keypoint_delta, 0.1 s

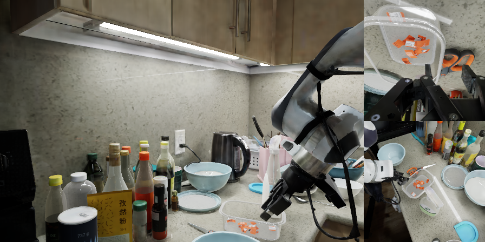R 237 314 664, -49 83 28, -37 10 -92, 46. Camera 409, 0 9 100, 100 0 0

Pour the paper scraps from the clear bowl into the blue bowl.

R500497503497497507495499499
